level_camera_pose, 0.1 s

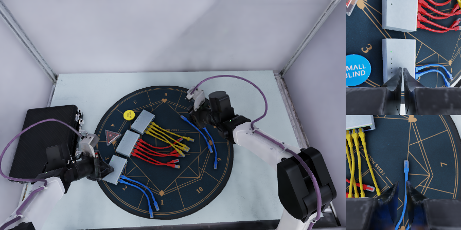R 89 756 394, -61 60 52, 65 0 76, 12. L -220 792 193, 57 66 49, 82 -51 -27, 0. Camera 837, 2 88 47, 100 -2 0
R522689348439560552565500576012 L445698298557566549582449473000

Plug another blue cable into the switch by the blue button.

R523693349437559550563501578012 L444702294554572543584450479000
